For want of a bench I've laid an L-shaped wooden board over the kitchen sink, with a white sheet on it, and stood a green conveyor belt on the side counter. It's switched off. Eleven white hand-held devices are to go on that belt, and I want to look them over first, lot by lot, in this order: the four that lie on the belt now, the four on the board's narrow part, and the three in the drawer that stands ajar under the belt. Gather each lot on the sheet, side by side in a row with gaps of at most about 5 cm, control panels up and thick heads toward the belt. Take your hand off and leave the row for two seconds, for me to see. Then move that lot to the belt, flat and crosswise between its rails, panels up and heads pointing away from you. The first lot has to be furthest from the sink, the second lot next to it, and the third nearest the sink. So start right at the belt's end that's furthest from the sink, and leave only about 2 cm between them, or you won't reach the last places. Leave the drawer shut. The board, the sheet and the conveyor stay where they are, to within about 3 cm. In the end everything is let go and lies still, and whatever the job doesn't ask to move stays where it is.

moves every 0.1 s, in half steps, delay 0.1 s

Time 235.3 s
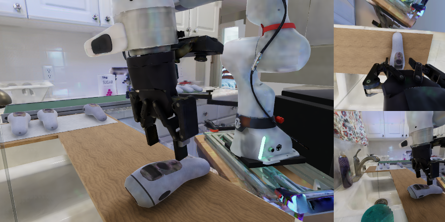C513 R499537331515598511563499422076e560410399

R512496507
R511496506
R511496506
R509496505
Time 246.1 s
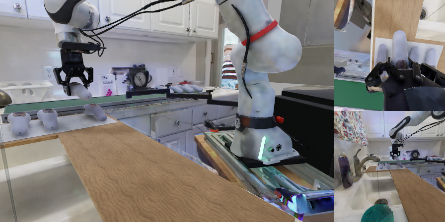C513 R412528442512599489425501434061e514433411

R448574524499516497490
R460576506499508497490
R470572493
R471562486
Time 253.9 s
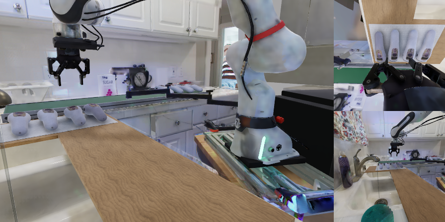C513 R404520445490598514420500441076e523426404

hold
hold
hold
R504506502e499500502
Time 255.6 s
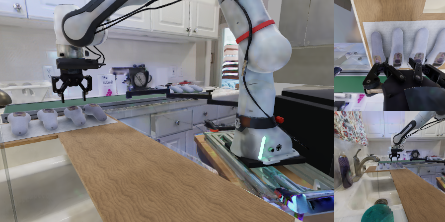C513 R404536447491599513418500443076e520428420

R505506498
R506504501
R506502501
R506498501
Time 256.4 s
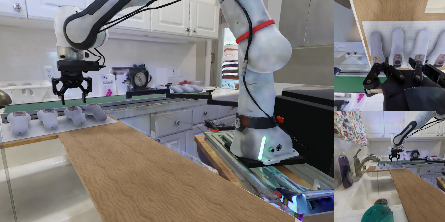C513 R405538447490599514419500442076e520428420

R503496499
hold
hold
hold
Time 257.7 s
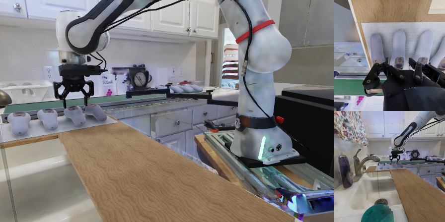C513 R406543447491599514419501442076e519429421

R484562512
R484548512
R484530509
R484516507
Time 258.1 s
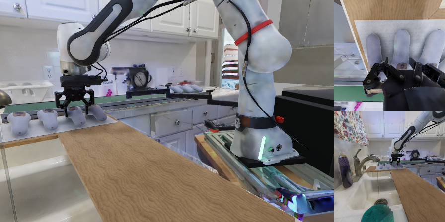C513 R406551448491599514419501442076e516432421

R487508507
R490506506
R490506506502500501460
R492506507502500501460
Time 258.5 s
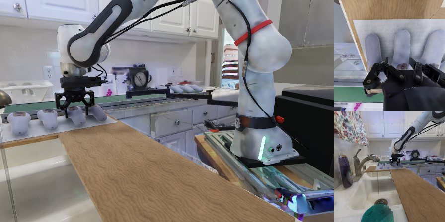C513 R406552448491599514419501442074e516432421

R492506507502500501460
R493506505502500501460
R493506505502500501460
R493506505502500501460
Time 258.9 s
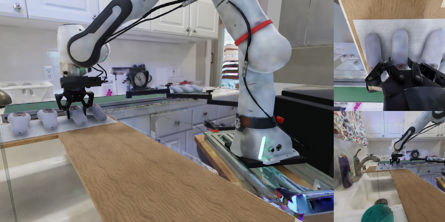C513 R406552448491599514419500442059e516432421

R493506505502500501460
R493506505
R493506505
R493506505
R493506505
R492494502
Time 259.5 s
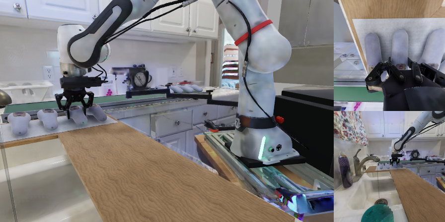C513 R405552448490599514419500442059e516432421

R490480501
R495440497
R498402492
R506366485
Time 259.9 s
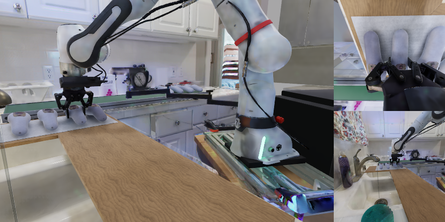C513 R404551449489598515418500442059e516432421

R516340479
R525328475
R532328472496498495490
R532372472496498495490
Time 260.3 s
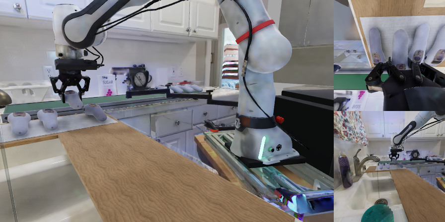C513 R402533449489598517418500443059e520428420

R530418475494496494490
R525458475494496494490
R522480476494496494490
R520486477494496494490
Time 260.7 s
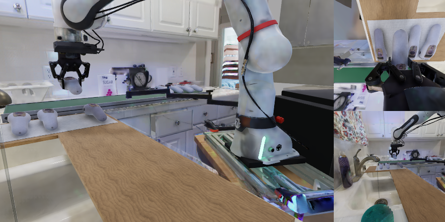C513 R403522449489598517417500444059e525424419

R520484477493496496490
R518482480493496496490
R514482487495496497490
R511484492
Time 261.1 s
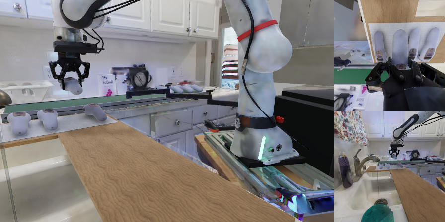C513 R405522446490598515418501442059e525424419

R507488499
R504496502
R503504504
R503508504
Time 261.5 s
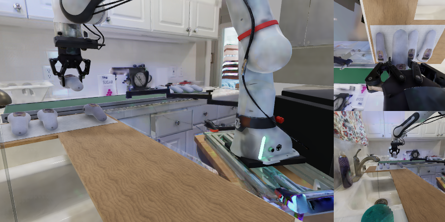C513 R406519446491599514419501442059e527423419

R502506501
R498504499
R496500500
R494500499
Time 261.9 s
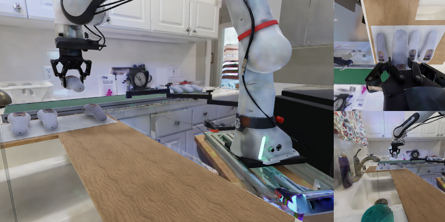C513 R407520446491599514419501442059e527423419

R495500502
R495500502
R495500502
R494498515e498502504
R496498553e496504516
R503498611e491510534
R511496679e488518555
R523496744498500499490e483528577
R541498794e480538599
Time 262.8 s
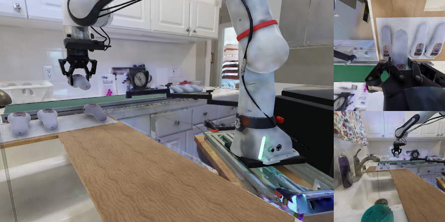C513 R410518466491599514419501442059e528423425

R529504721e478536577
R550508737e480542587
R576508752e488548596
R614506794e499554614
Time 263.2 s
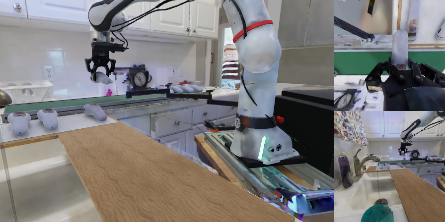C513 R419518501490599514418500443059e529426436

R594506728e499548593
R625506738e509552599
R643508730497496496490e518554599
R670506735496494498490e529556605
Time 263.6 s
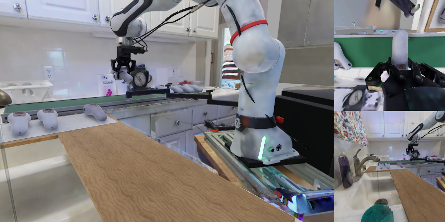C513 R442517544490598515418501443059e533430451

R627508675e521548582
R633510660e526548578
R621510633e524546568
R608508614499496497490e522544560
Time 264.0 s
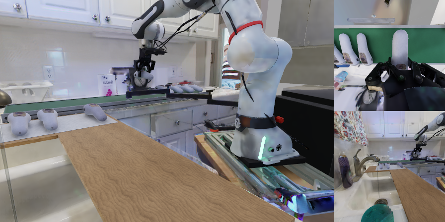C513 R465517569490598515418500442059e539434461

R584508588e517538548
R543508551e505530532
R506510522
R483508502
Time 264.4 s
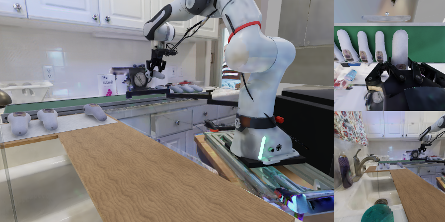C513 R480517583490598516419501442059e543437466

R479508497
R482508499
R488510500
R491510504
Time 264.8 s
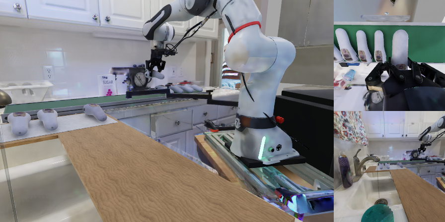C513 R479517582490598515419501441059e542438467

R495508504
R500504504
R503500504
R504496502
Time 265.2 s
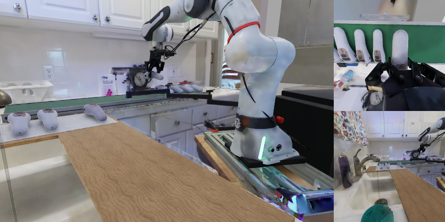C513 R477519583491599514420501441059e541440468

R503496499
R501498498
hold
hold
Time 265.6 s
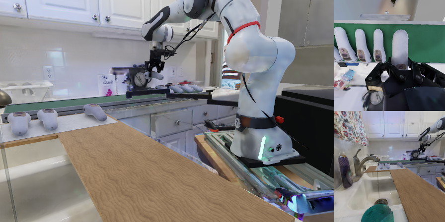C513 R477518583491599514419501441059e541440468

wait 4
R502460496
R502418496
R502420496
R501436498
R502464496
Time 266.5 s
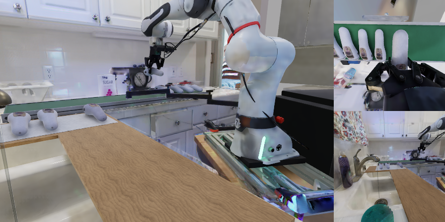C513 R477509583491599514420501441059e541439468

R503488499
R503500499
R490500490e497496496
R457504458497498501490e489490483
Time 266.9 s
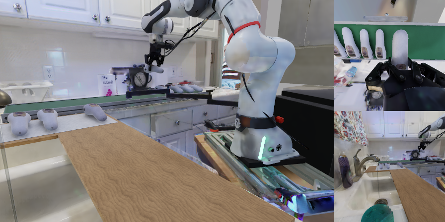C513 R477508583491599514420501441059e541438467

R407508408496496500490e475478463
R356514343492494498490e460464437
R317518273491494495490e453448408
R363510313494496494490e469452419
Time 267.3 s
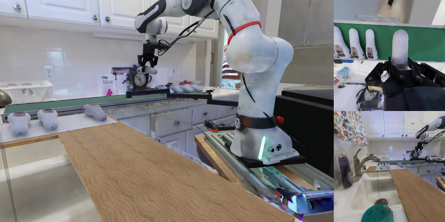C513 R459511567490599510422499437059e536437462

R367510274495496493490e476440402
R380514233496494491490e488432386
R426512295498498492490e500442409
R421518237499494490490e506436389
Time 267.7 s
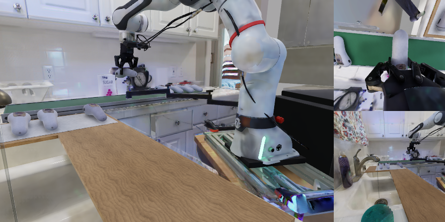C513 R437513535493600504425497434058e530432451

R433524194501492489490e518432375
R463518265505496491490e523442401
R478524221506492489490e536438390
R508528196508492490490e551438387
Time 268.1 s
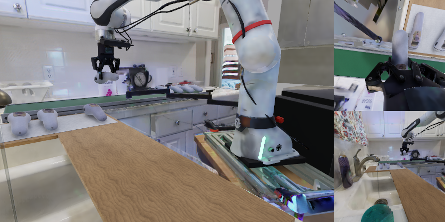C513 R423517488499600500428499430058e529425434

R522522274508494493490e550448413
R542524249510492494490e564448409
R569526246510492494490e574450415
R593530236511490492490e586450419
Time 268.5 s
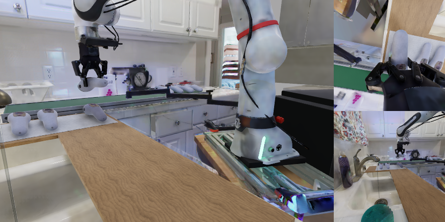C513 R423521452505600500432503427058e532420422

R581522312511494497490e573460442
R588520336512494500490e576464453
R588516370511494501490e573470467
R585516392511494501490e567474473
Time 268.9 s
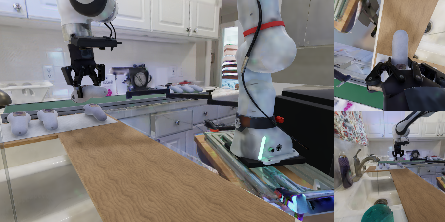C513 R434526417510599502436508424058e539416412

R568510423510496503490e557480483
R542504461509498505490e543484492
R521498495508500507490
R507496513508500507490
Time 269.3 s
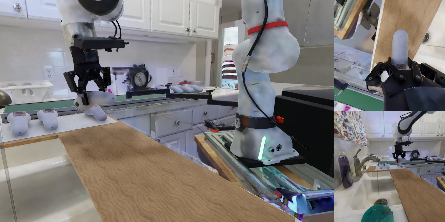C513 R443528403512599504438511422058e545413409

R503496515507500508490
R500496512507500508490
R501496510505502507490
R503494506504502505490
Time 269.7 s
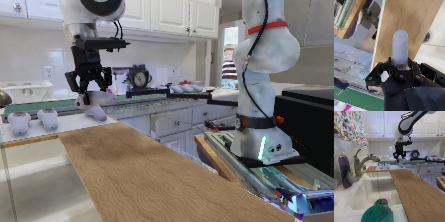C513 R443528404511599506438511422058e546413409

R504494505
R502496501
hold
hold
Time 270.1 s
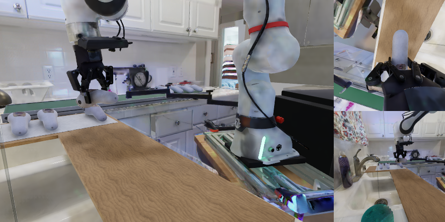C513 R444527405509599507437511423058e547412409

hold
R497504501
R497502501
R497502501
R498502499
R496502498
R496502498
R498532499
R498562499
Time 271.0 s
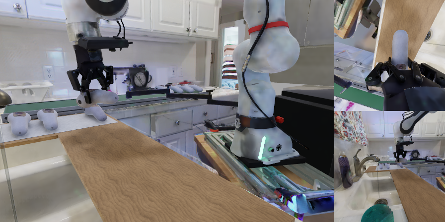C513 R444527405509599507437511423058e547412409

R498576499
R498588499
R498584499
R498574499
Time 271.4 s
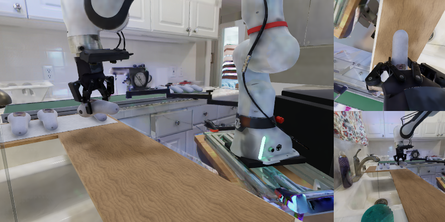C513 R444538404509599507437511423058e543414409

R497560501
R497540501
R497532501
R497526501
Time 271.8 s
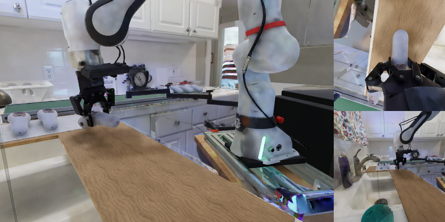C513 R444546404510599507437511423058e538416408

R499524502
R499524502
R499524502
R499524502
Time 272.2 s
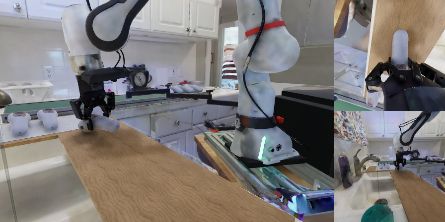C513 R444548404509599507437511423058e537417408

R499528502
R499530502
R501528503
R501526503
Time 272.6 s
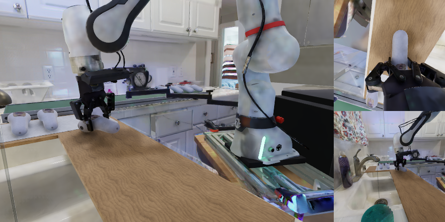C513 R444549404509599507437511423058e537417408

R501524503
R501524503
R501522503501500498518
R501520503501500498518
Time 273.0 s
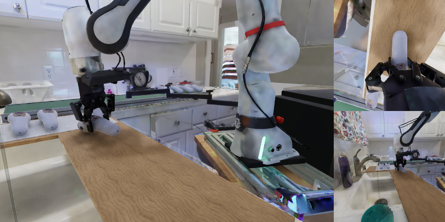C513 R444550404509599507437511423058e536417408

R499516502501500498518
R499506502500500500511
R497496501
R496488503
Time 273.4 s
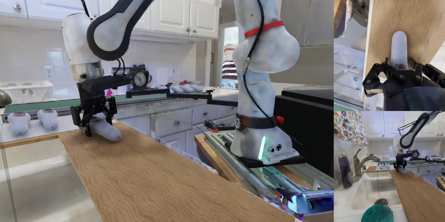C513 R444554404510599507438511423076e534418408

R497486501
R499488502
R502490501
R506492501
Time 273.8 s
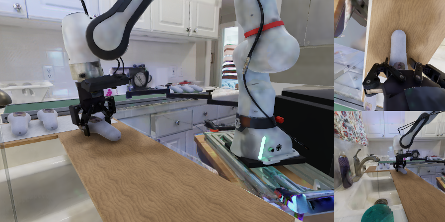C513 R443553404509599507437511423076e534418408

R506492501
R507494499
R509498500
R510500499
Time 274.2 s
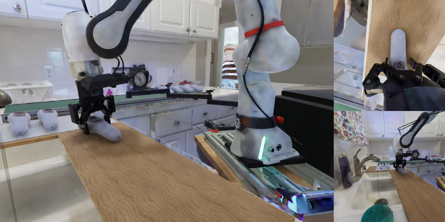C513 R443552404508599507437510423076e535418408

R509500500
R507500499
R505500498
hold
